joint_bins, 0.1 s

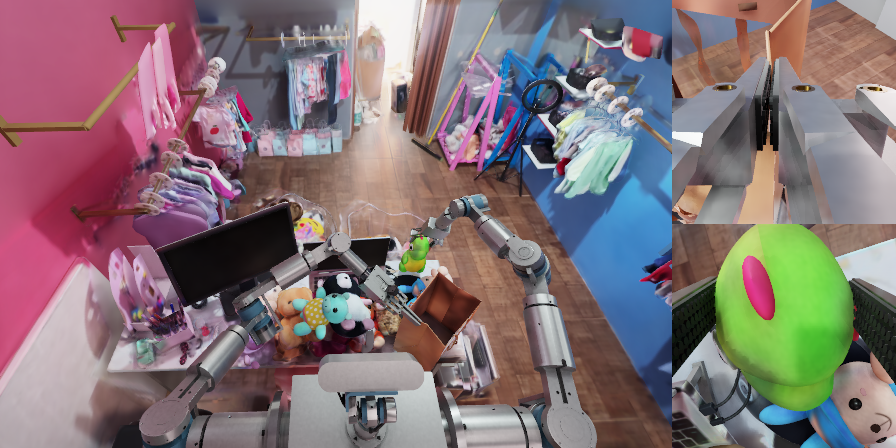R joints 7 82 -35 -28 124 61 33, 726 -313 197, 34 9 -94, -27 -94 -19, 70. L joints -152 -108 153 -51 -101 73 70, 343 -207 294, -48 -71 -51, -83 56 0, 1. Camera -122 48 1290, 66 -1 -75, -2 -100 -1

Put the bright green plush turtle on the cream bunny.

128 128 128 128 128 128 128 148 128 128 128 128 128 128 128 0
